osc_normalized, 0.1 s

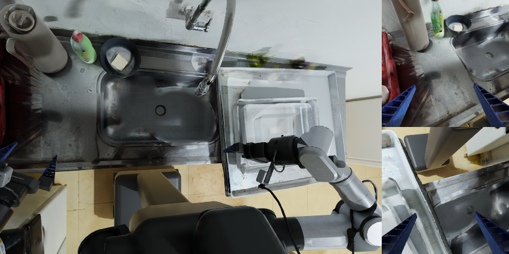R 218 -221 177, -22 37 -91, 24 92 31, 103. L 247 412 188, 75 -32 -57, -38 -93 3, 103. Camera 304 191 897, 2 -31 -95, 0 -95 31

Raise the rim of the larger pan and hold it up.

[0.047, -0.066, 0.035, -0.112, -0.070, 0.101, -1.00, 0.000, 0.000, 0.000, 0.000, 0.000, 0.000, -1.00]
